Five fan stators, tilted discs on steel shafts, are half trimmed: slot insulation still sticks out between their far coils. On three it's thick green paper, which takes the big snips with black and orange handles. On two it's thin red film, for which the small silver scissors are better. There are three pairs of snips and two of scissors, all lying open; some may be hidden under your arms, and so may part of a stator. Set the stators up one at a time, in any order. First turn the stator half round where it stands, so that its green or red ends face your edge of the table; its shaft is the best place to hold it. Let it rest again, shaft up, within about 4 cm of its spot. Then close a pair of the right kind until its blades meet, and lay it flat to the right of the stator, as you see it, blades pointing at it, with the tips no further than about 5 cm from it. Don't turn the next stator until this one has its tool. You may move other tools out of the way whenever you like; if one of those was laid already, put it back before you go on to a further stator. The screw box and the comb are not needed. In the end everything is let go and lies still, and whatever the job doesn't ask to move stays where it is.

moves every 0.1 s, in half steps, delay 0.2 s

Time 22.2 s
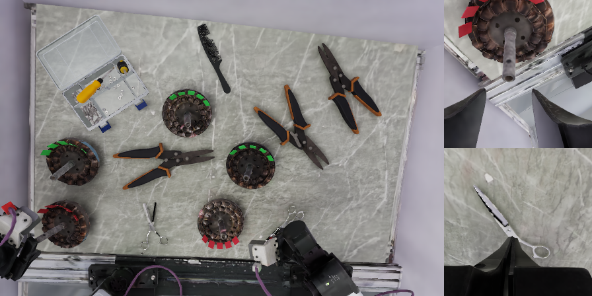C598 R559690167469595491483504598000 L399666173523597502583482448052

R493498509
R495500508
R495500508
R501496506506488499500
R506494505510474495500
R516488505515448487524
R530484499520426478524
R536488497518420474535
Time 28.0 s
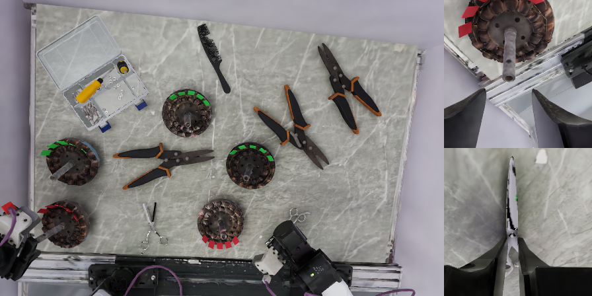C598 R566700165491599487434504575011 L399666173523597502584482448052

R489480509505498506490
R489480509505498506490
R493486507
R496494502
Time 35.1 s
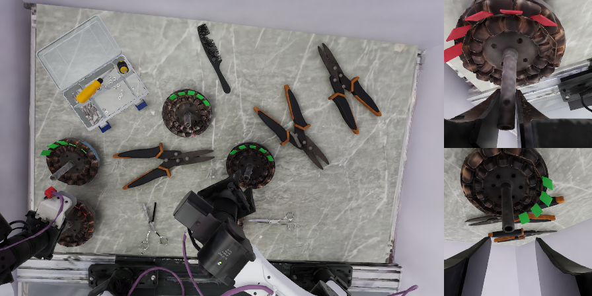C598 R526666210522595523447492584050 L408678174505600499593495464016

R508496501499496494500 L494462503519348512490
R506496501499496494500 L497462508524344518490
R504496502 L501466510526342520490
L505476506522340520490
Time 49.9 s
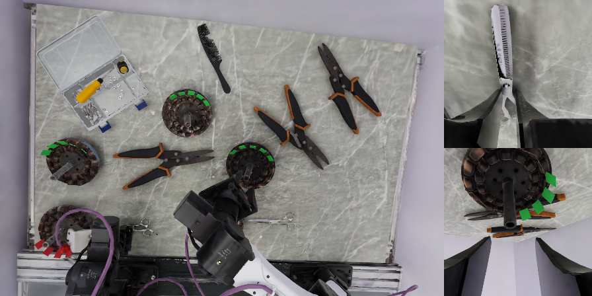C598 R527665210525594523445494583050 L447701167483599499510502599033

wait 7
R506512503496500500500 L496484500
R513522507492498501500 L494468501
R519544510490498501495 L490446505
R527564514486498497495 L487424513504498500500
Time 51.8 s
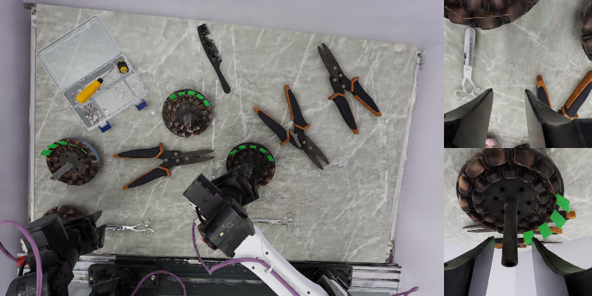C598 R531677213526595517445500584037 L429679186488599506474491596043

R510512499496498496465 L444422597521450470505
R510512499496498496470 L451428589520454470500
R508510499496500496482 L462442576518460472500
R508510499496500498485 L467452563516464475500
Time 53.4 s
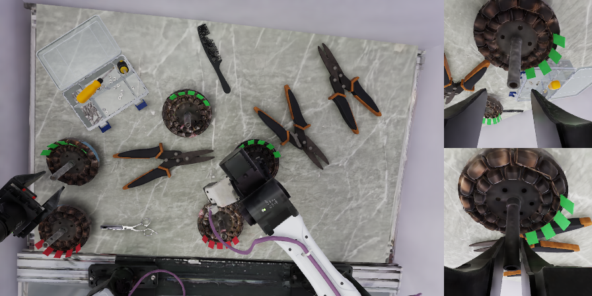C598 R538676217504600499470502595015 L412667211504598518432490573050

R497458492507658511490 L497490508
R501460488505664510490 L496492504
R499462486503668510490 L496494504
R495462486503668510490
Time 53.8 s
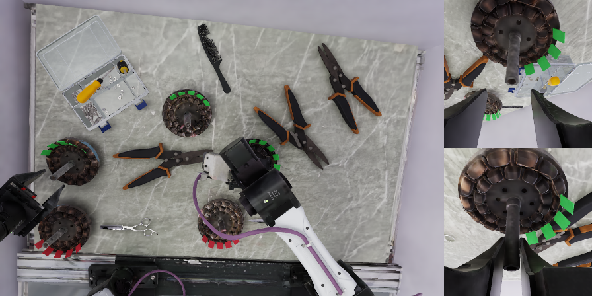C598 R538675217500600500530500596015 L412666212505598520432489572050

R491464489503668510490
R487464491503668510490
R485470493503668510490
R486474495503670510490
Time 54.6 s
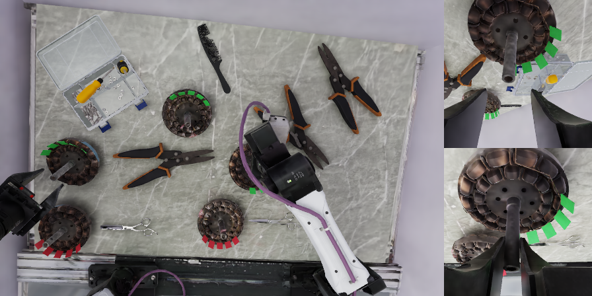C598 R539677214499600497594500465015 L412666212505598520432489572050

R479488508506604505490
R481494508506584503490
R483504510508556503490
R485512511508538503490
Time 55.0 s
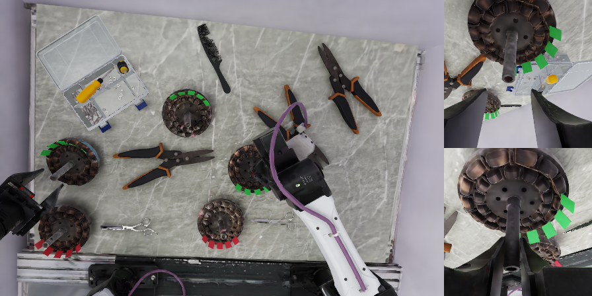C598 R539677213499600497569498428015 L412666212505598520432489572050

R485512509506524503490
R483512510504516504490
R483512510504510504490
R483512510504508504490
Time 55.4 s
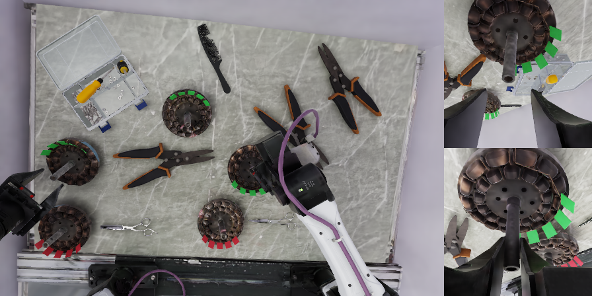C598 R538677213499600498559499419015 L412666212505598520432489572050

R485512509504508504532
R485512511504508502532
R485510511504506502529
R489502507504504502500
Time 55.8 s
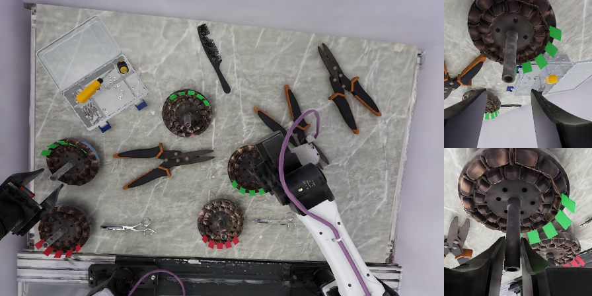C598 R538678213498600498558500418044 L412666212505598520432489572050

R492496503
R494492503
R498492498
R500492496
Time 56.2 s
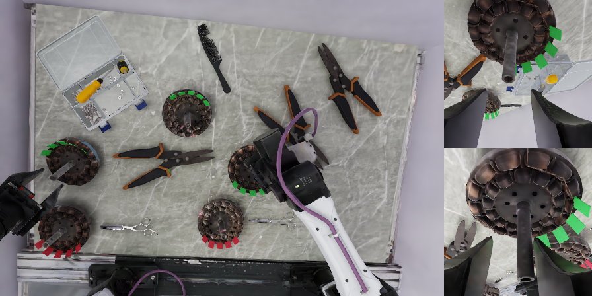C598 R537679215497600500556502417046 L412666212505598520432489572050

R500492496
R500492496
R500492496
R500494496
R500494496
R502494496
R502494496
R502494498
R500494498
R500494498
R500494500
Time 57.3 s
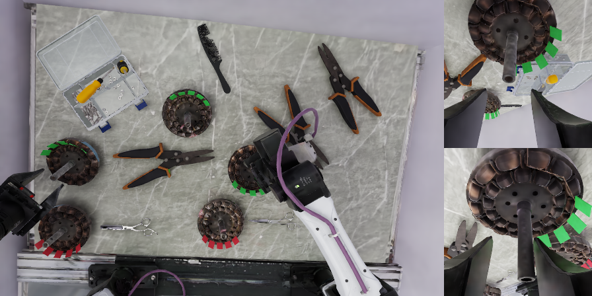C598 R537679215497600500555501417046 L412666212505598520432489572050

R500494500
R502496502
hold
hold
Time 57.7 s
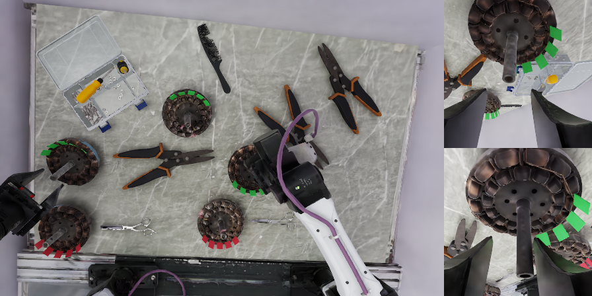C598 R536679214497600500556502417046 L412666212505598520432489572050

hold
R506486497
R511470491
R517444485
R523422482
R527422486502498500500
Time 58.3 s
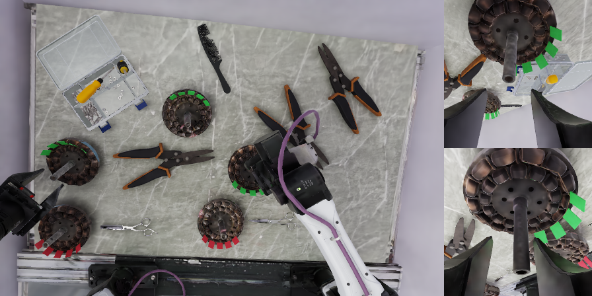C598 R537677213497600499556501417046 L412666212505598520432489572050

R529430491502494502500
R544456498504476502500
R561478509506460501500
R588502524514428505500
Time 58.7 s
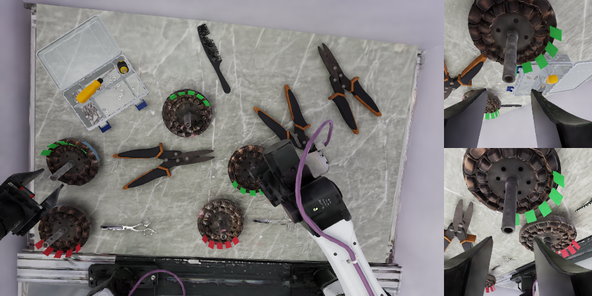C598 R540665210496600501559503419046 L412666212505598520432489572050

R607524533519400506500
R614542540527376506509
R611550553535362507509
R603554555541356507513
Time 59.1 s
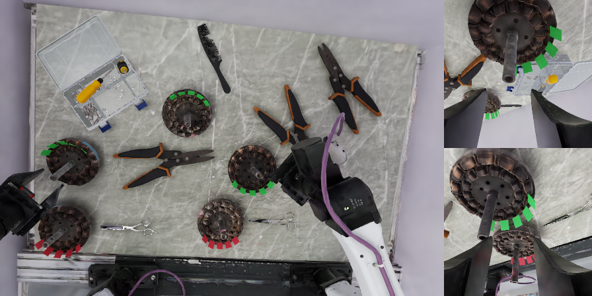C598 R556666211494600503583506445048 L412666212505598520432489572050

R602550561547352504508
R594546564548360502507
R588542567550366500500
R574540564548384500500
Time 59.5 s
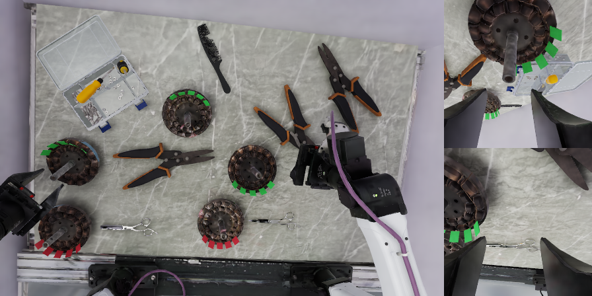C598 R576676215487599510598511514062 L412666212505598520432489572050

R561540559544398498500
R543540555538422501500
R526540550532440501500
R512534543524460504500
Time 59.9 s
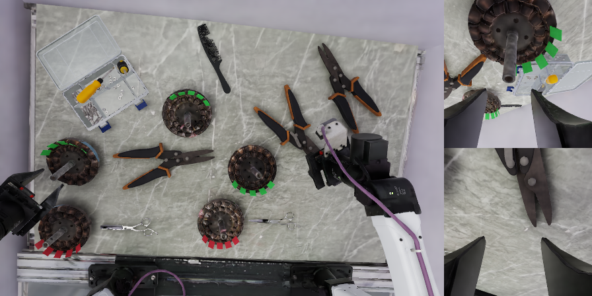C598 R585682218483597516584506553063 L412666212505598520432489572050

R501528538521476506500
R497518532515486507500
R496512528513492507500
R498506524509496507500
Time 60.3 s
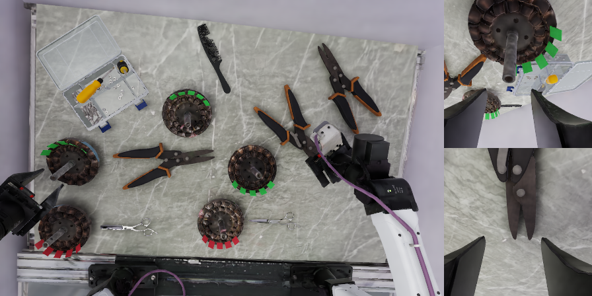C598 R587686221481596519575502566063 L412666212505598520432489572050

R498508520507498507500
R498508518507498507500
R498508518507498507500
R497508514505500508500
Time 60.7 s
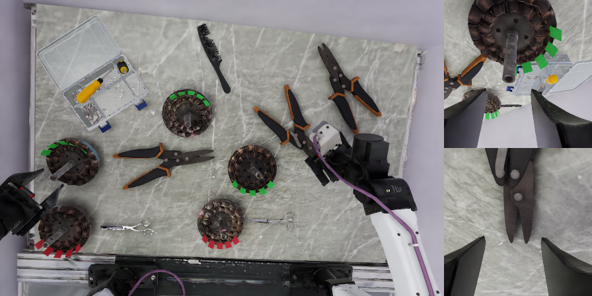C598 R587686222480596521574500567063 L412666212505598520432489572050

R497508510
R496508504
R498508500
R500510498
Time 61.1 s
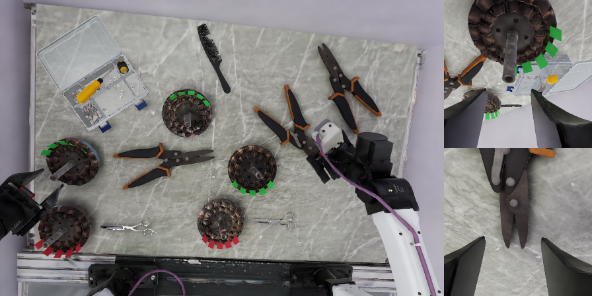C598 R587686224477594524574500568063 L412666212505598520432489572050

R502510496
R502510496
R502508496
R502504498
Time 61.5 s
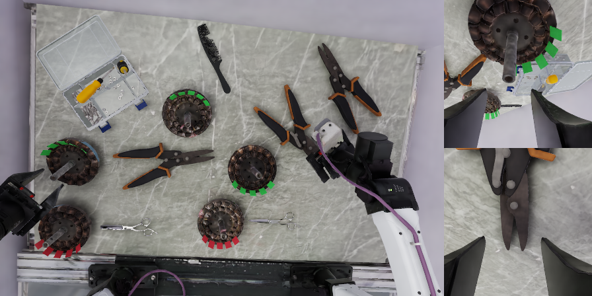C598 R587687224477594524574501568063 L412666212505598520432489572050

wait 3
R502512498
R504524498
R504546500
R504562504
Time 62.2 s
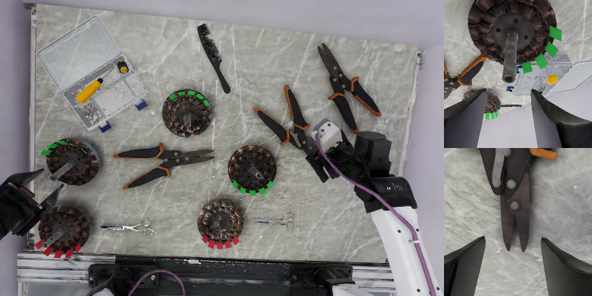C598 R587688223477595523574502568063 L412666212505598520432489572051

R501556508
R501540512
R499522516508498499500
R500514518510498499500
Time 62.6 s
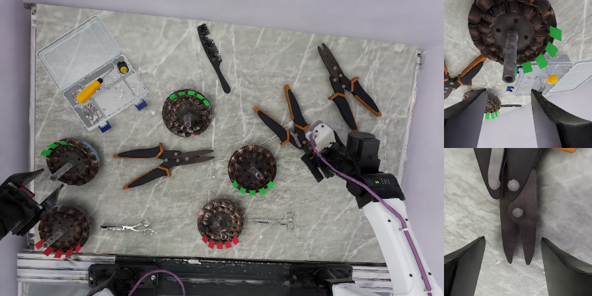C598 R587698221477595520574504567063 L412666212505598520432489572051

R499514514506498499500
R499512510
R501508508
R499506508
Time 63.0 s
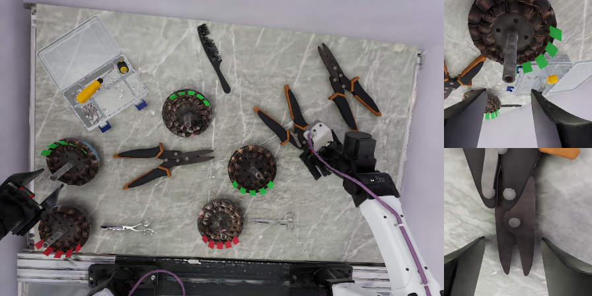C598 R587700223477595522574503567063 L412666212505598520432489572051

R501506508
R501506508
R501506508
R499506508
R501506508
R501506508
R501502506504498500485
R501496506504498500485
R498496504502498500460
R498496498500500500460
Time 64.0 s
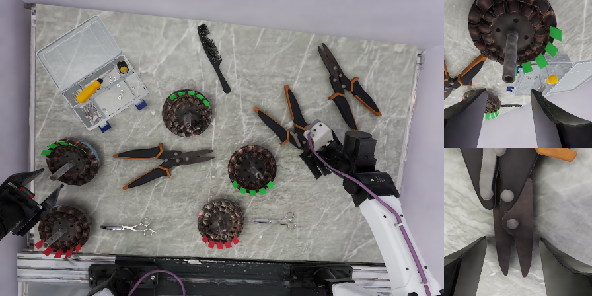C598 R588700224477594524574501567049 L412666212505598520432489572051

R496496496498500500460
R496496496498500500467
R497496494498500500467
R497496494498500500467
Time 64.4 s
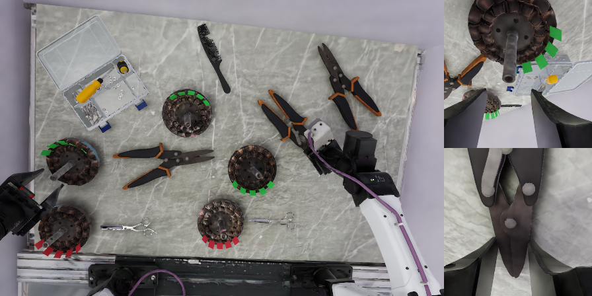C598 R588700224477594524574501568033 L412666212505598520432489572051

R497490494498500500514
R497486494
R494476497498500500537
R494466505500500498526
R489462517502500498517
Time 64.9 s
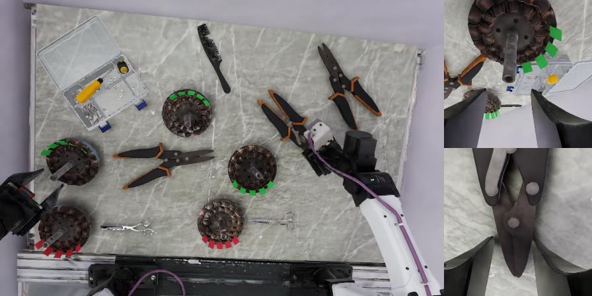C598 R587700223476594523573503568052 L412666212505598520432489572051

R484460529
R462474551
R441492565
R432508568
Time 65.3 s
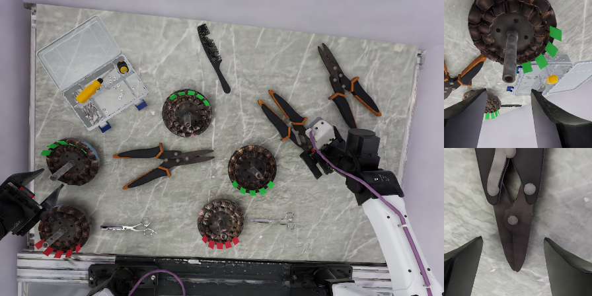C598 R584696228475594524573502568069 L412666212505598520432489572051

R433510566
R452502550500506496500
R469492539502508496500
R484488521502506496500
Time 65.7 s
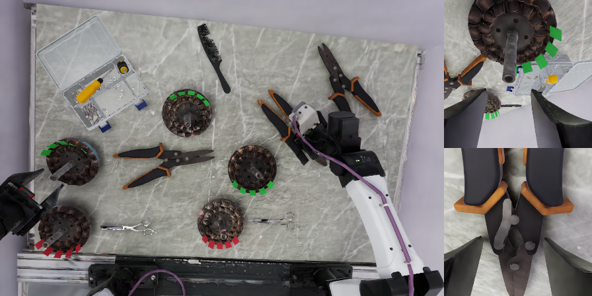C598 R575699237475594522572503569069 L412666212505598520432489572051

R493488511502506496500
R495488506
R497488506
R497488506
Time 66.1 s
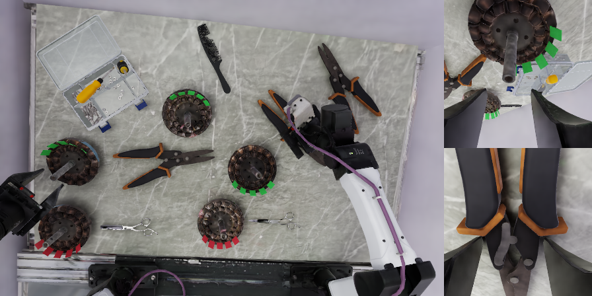C598 R574700238475594522573503568069 L412666212505598520432489572051

R497488506
R489490513
R486490519
R484496521502500500489
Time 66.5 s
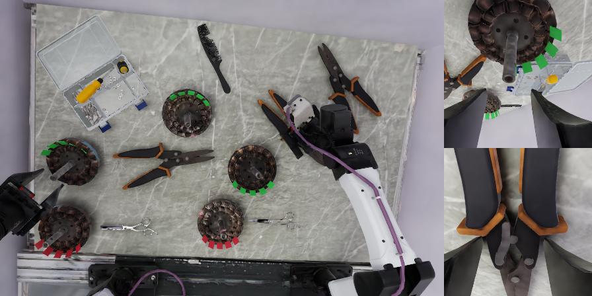C598 R573699239477595522574502567069 L412666212505598520432489572051

R487504515500500500489
R493506511500500500473
R493506509500500500481
R495502508502500500460
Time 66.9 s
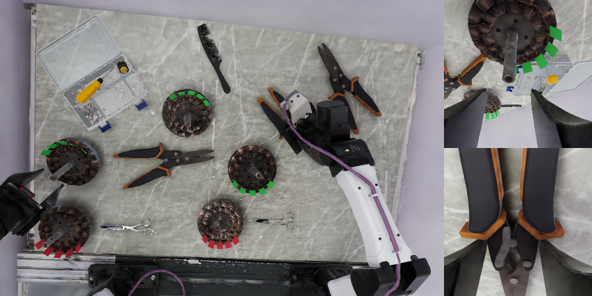C598 R572699241477595523574501567054 L412666212505598520432489572051

R495502506502500500460
R496502504502500500460
R496502504
R496502504
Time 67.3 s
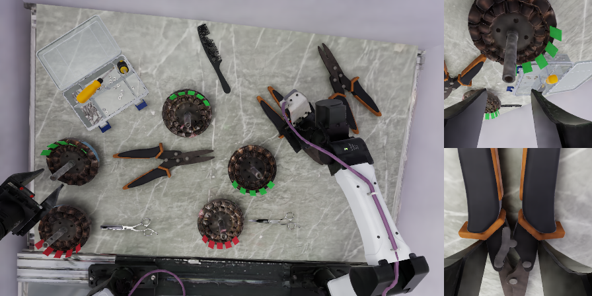C598 R571699241478595523574501567054 L412666212505598520432489572051

R496482504
R496462504
R496462504
R498464504
R499468510504498504490
R497470512506498503490
R497470514506498503490
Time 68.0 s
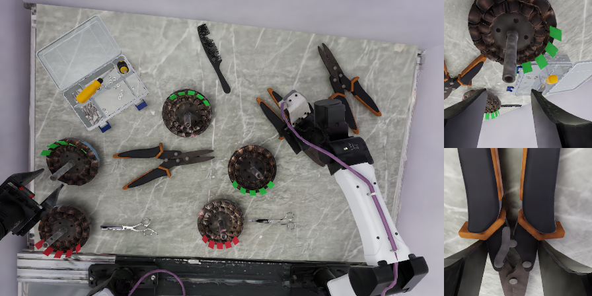C598 R571698240479596520574502567054 L412666212505598520432489572051

R497472514508498503490
R497474516508500503490
R497478516508500503490
R497478514508500503490
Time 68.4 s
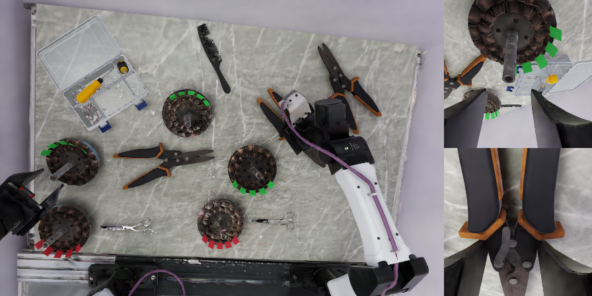C598 R571697240479596520574503567054 L412666212505598520432489572051

R497482512506500503490
R499484508506500503490
R499486508506500503490
R497486506506498503490
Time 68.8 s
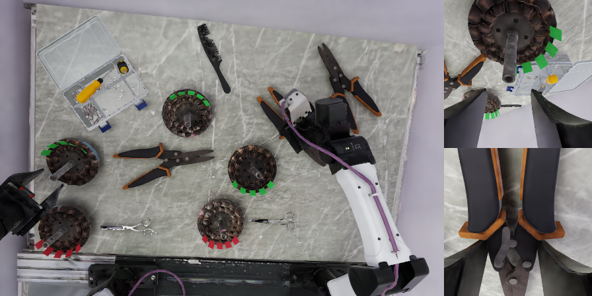C598 R571696241479595521574502567054 L412666212505598520432489572051

R496486504504498504490
R496488502
R498488500
R498490500
R498492500
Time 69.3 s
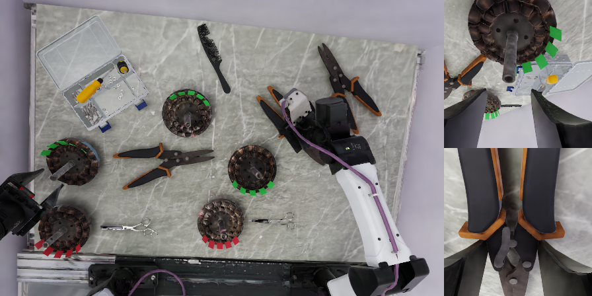C598 R570696242478595522574502567054 L412666212505598520432489572051

hold
R502504498
R502506498
R502506498
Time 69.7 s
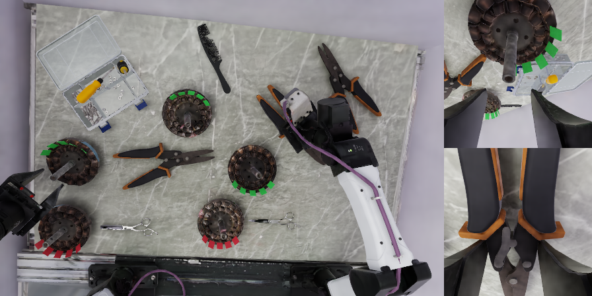C598 R570694242477594523574501568054 L412666212505598520432489572051

R500506498
R500506498
R500506498
R502506498
R502506498
R502490498
R500476498
R503464494496508498490
R505450492496514498490
R516448477490542499490
R528450457482566498490
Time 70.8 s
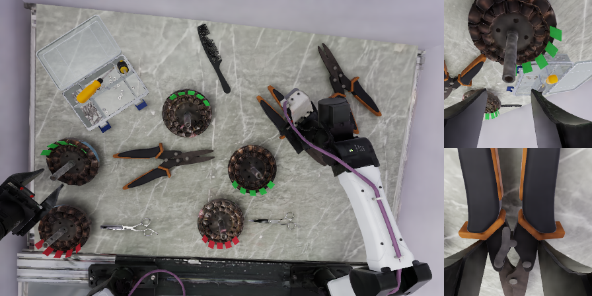C598 R570692242477595522574502567054 L412666212505598520432489572051

R543454438475600494490
R554458425473624490490
R565466416475644488490
R574478405475654486490
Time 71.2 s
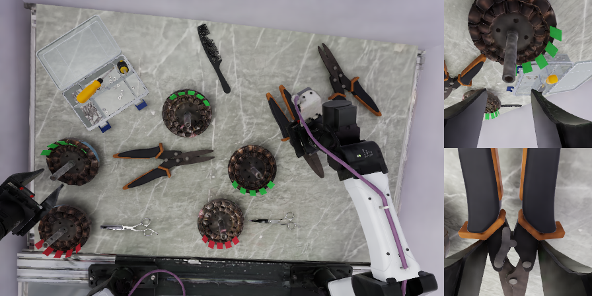C598 R572685236483596521592507539054 L412666212505598520432489572051

R580488403481658484490
R582492409484660481490
R585502416492660479490
R588510422496660476490
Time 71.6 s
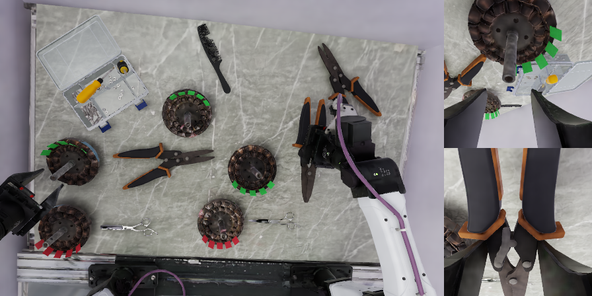C598 R579681224499598517596505472054 L412666212505598520432489572051

R590530428500658474490
R590544430502654474490
R579556441504638472490
R566558454506624471490
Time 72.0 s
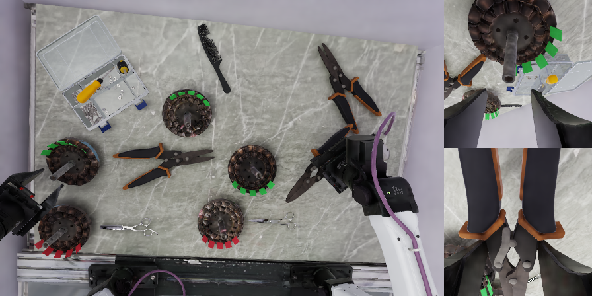C598 R587683214514598511554501416054 L412666212505598520432489572051

R552558471506596471490
R541558482506572473490
R539554485502546476490
R537552483496528476490
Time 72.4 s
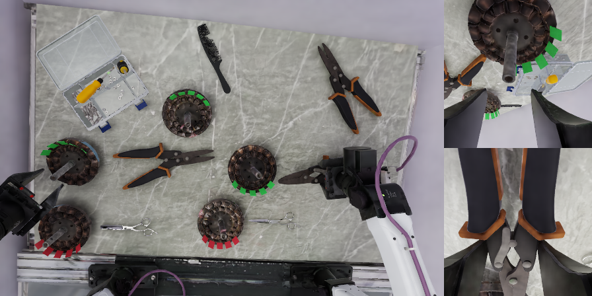C598 R591690210522597504508502400054 L412666212505598520432489572051

R536546479492518477490
R536542477488512477490
R536542471484508477490
R535542467482506477490
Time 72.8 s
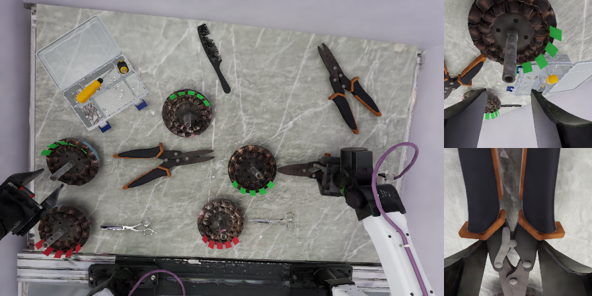C598 R591693211523597507497508400054 L412666212505598520432489572051

R535542465480506478490
R537542463480504478490
R537540461480504478490
R537538461480504478490
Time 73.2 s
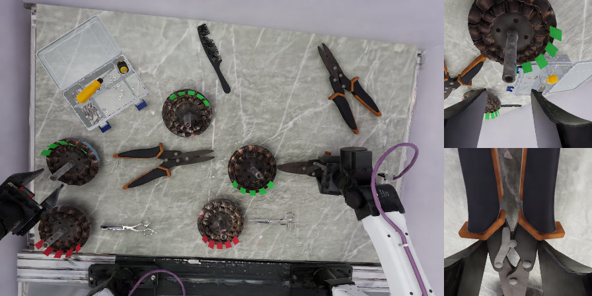C598 R591693212523597508496509400054 L412666212505598520432489572051

R535536463480504478490
R535534463480504478490
R533530465482504479490
R528520472486502483490
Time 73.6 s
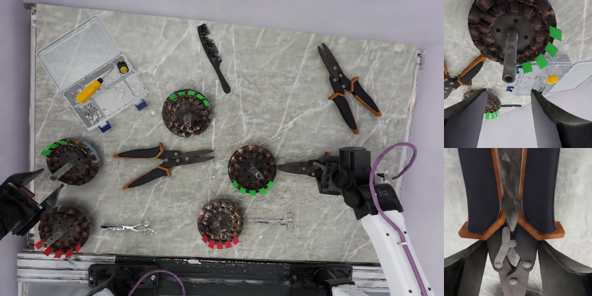C598 R592695211525597506496507400054 L412666212505598520432489572051

R520506480491502487490
R513500489495500492490
R508498495497500494490
R504498498
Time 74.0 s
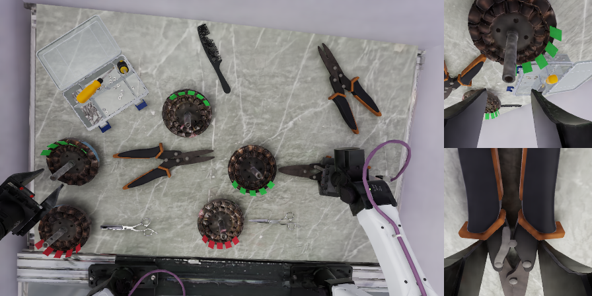C598 R595698208531595500495502400054 L412666212505598520432489572051

hold
hold
hold
hold
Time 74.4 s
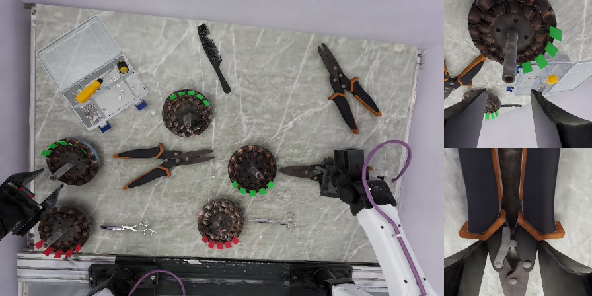C598 R596698207533594500495501400054 L412666212505598520432489572051

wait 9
R498498502500500502520
R498498502500500502520
R498498502500500502519
R496500502
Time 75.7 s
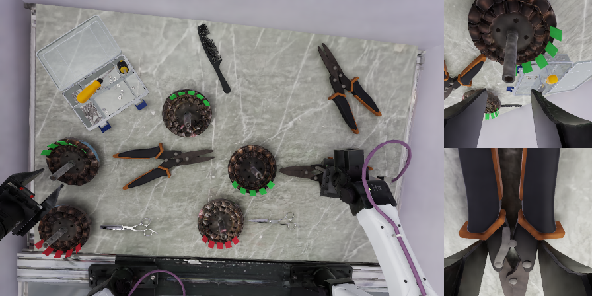C598 R596698207533594499495501400071 L412666212505598520432489572051

hold
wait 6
R494484501 L500520504
R492468501 L501540508502500502500
R490452503500498502500 L503568514502500502494
